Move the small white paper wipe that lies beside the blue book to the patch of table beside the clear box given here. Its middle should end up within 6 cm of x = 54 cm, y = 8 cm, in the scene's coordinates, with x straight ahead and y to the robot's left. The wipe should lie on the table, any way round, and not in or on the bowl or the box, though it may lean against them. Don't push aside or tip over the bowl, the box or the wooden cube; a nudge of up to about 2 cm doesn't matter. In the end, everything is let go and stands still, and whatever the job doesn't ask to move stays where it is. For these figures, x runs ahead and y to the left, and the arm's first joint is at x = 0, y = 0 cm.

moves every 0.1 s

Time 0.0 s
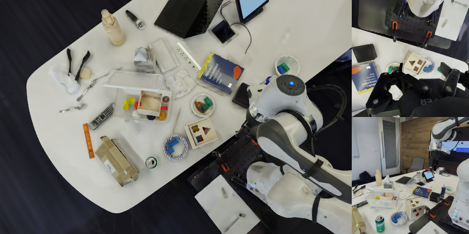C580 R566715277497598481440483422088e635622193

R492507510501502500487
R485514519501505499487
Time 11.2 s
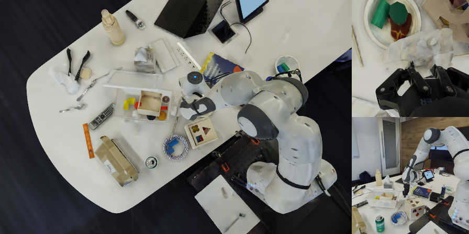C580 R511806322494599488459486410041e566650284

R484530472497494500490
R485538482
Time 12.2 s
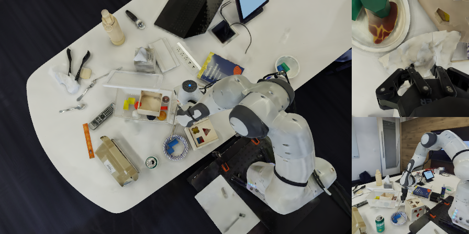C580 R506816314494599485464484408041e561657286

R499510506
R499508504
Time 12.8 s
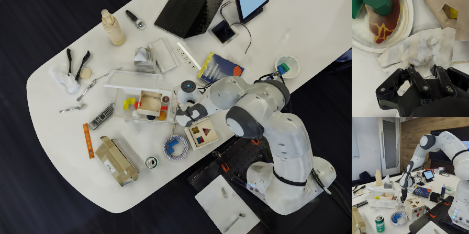C580 R506819315495599486463485408041e560660286

R499498500
R500498499
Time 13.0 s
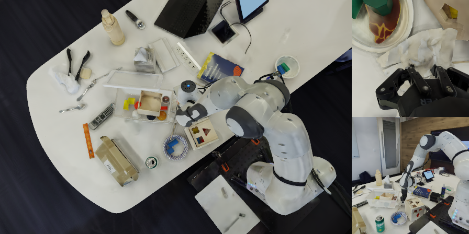C580 R506819315495599486463485408041e560660286

R500498499
R500498499
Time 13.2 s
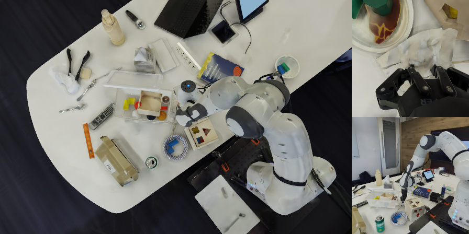C580 R506819315495599486463485409041e560660286

R500498499
R500498499
R500498499
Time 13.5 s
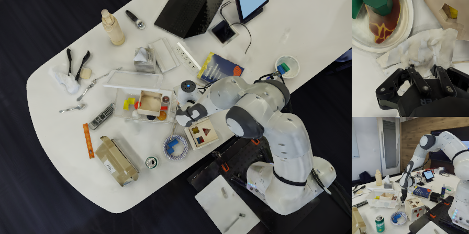C580 R506819315495599486463485409041e560660286

R500498499499500501520
R500498499499500501520
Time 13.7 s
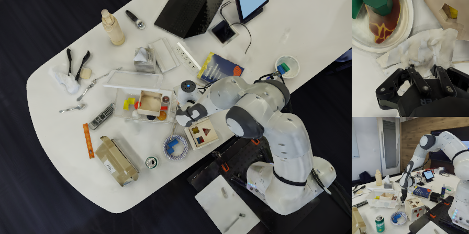C580 R506819315495599486463485409044e560660286

R500498499499500501520
R500498499499500500513
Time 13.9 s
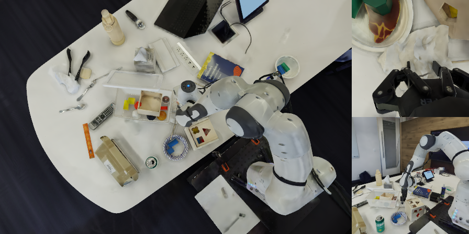C580 R505819315494599486462485409059e560660286

R501498499
R502498500
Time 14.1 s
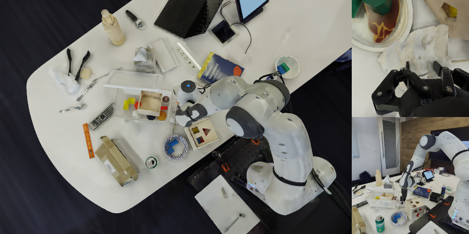C580 R505819315494599486462485409060e560660286

R502498500
R502499499
R502499499
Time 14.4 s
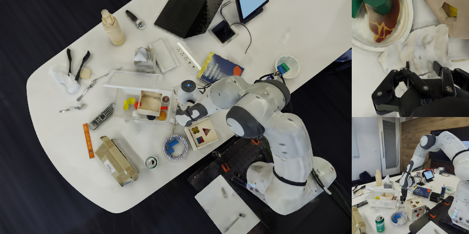C580 R505819316494599486462485409060e560660286

R502499498
R502500498
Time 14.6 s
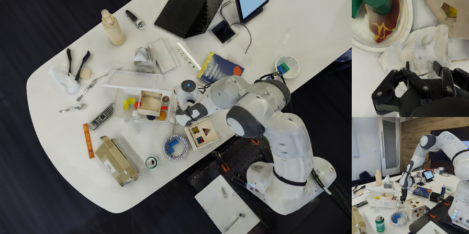C580 R505819316494599486462484409060e560660286

R501500498
R501492499
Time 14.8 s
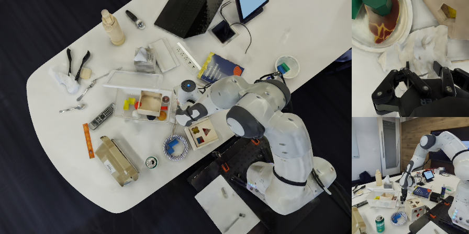C580 R505819315495599485462484409060e560659286

R501483500
R501467500
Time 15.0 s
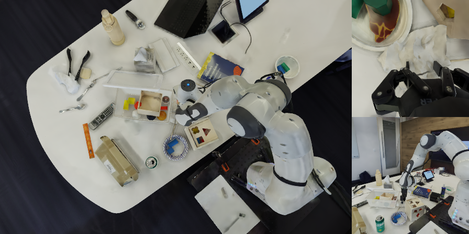C580 R505817316495599485462484409060e561658285

R502453499
R503439497
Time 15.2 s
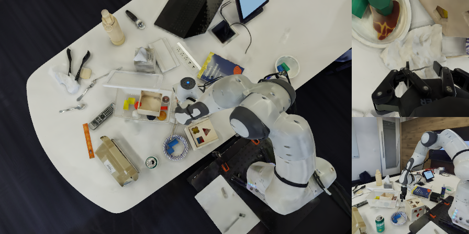C580 R504811316494599485462484409060e562654284

R505430496
R506429495
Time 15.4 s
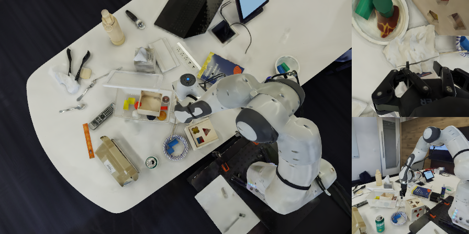C580 R504801317494599485463484409060e565647281

R507431495
R508443495
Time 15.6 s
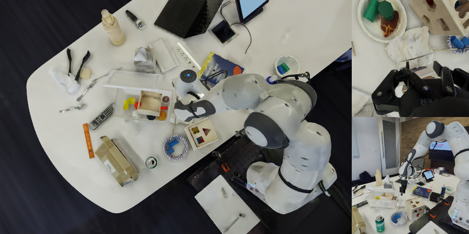C580 R504790317494599485463484409060e568640277

R507453495
R507472495
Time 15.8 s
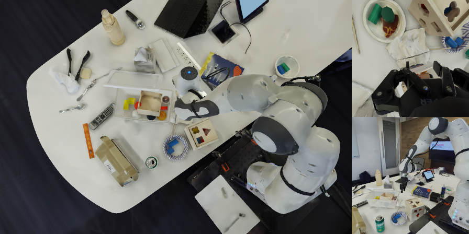C580 R504783316495599485463484409060e570635273

R505486496
R504496497
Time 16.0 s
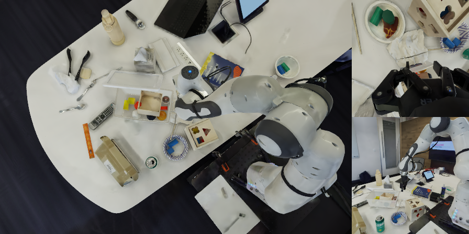C580 R505781316495599485463484409060e571633272

R502501498
hold
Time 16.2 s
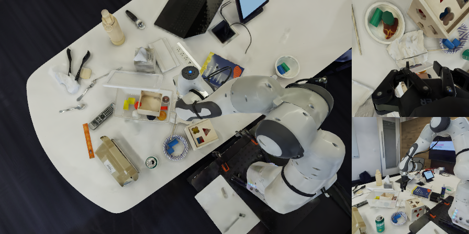C580 R506781315495599485463484409060e571633272

hold
hold
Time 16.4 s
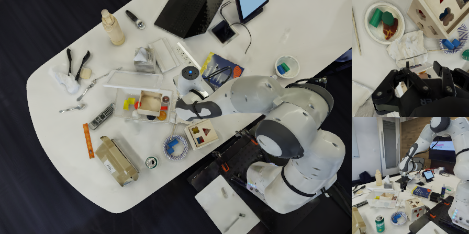C580 R506781315495599484463484409060e571633272

hold
hold
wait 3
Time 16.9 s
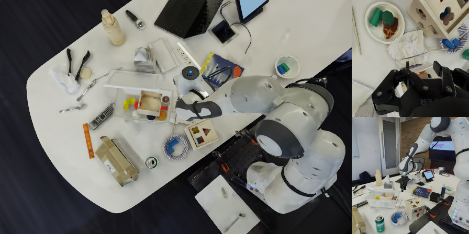C580 R506781315495599485463484409060e571633272

hold
hold
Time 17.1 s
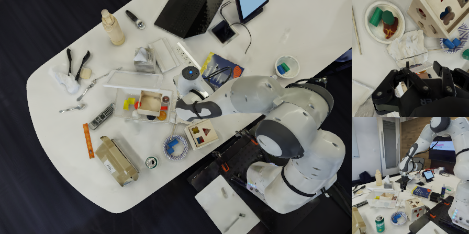C580 R506781315495599485463484409060e571633272

hold
hold
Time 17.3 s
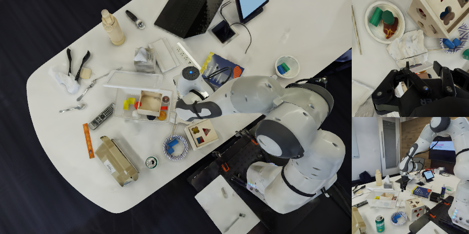C580 R506781315495599485463484409060e571633272

hold
hold
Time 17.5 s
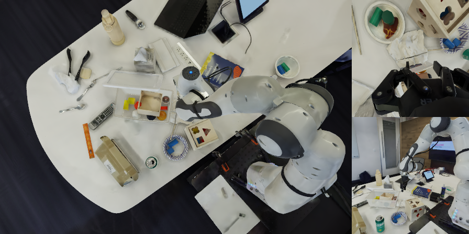C580 R506781315495599485463484409060e571633272

hold
hold
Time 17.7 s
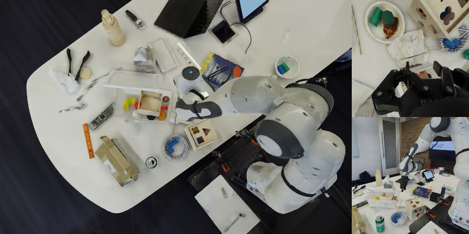C580 R506781315495599485463484409060e571633272

hold
hold
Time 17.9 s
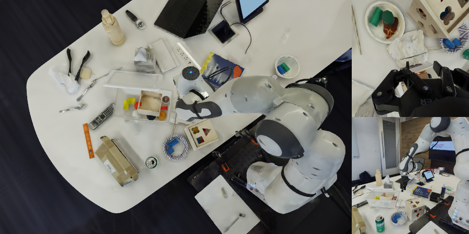C580 R506781315495599485463484409060e571633272

hold
hold
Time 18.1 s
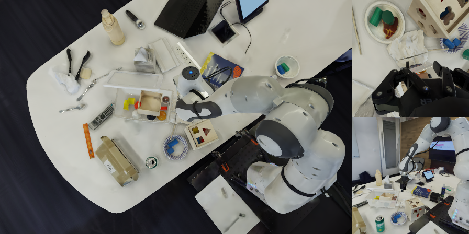C580 R506781315495599485463484409060e571633272

hold
hold
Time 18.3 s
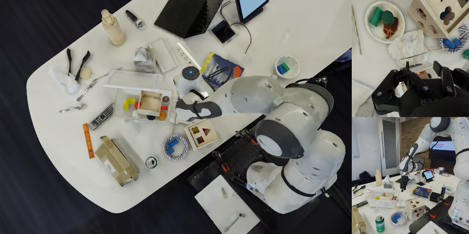C580 R506781315495599485463484409060e571633272

done
